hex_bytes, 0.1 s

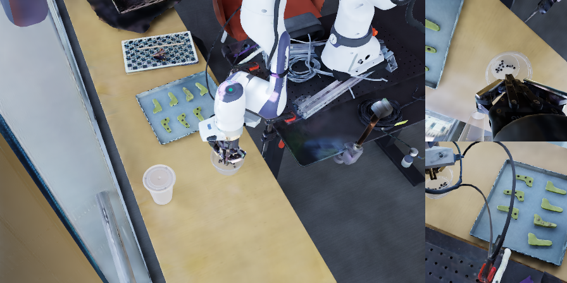R 47 1197 767, 1 100 -3, 84 -2 -54, 6. Camera 1241, 0 82 58, 100 0 0

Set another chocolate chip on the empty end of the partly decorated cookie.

8DD6CA7F7807806736FEC
